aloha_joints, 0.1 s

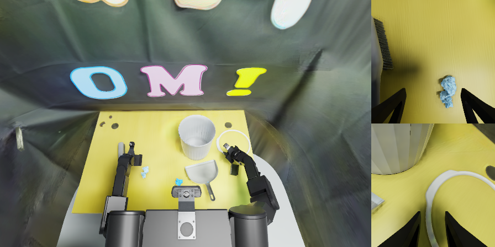R joints -26 27 23 -54 -2 35 10, 536 -266 75, 65 39 -66, 68 -69 26, 31. L joints 11 -24 -3 87 26 -3 -69, 458 318 143, 47 -7 -88, -10 -99 2, 70. Camera -102 -6 1347, 56 1 -83, -1 -100 -2
[0.186, -0.417, -0.055, 1.523, 0.450, -0.057, -1.197, 0.70, -0.449, 0.465, 0.405, -0.943, -0.040, 0.606, 0.175, 0.31]

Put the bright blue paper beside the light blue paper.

[0.135, -0.378, -0.100, 1.586, 0.422, -0.065, -1.172, 0.73, -0.449, 0.465, 0.405, -0.943, -0.040, 0.606, 0.175, 0.32]
